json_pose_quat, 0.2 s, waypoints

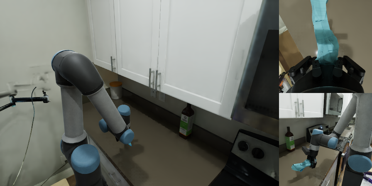R 334 175 84, 11 19 -97, 86 -52 0, 0. Camera -178 -551 828, 61 68 -40, 74 -67 0
{"arm": {"position": [0.334, 0.175, 0.084], "rotation": [0.057, -0.865, -0.489, -0.097], "gripper": 0.000}}

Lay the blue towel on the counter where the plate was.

{"arm": {"position": [0.363, 0.119, 0.084], "rotation": [0.050, -0.895, -0.432, -0.101]}}
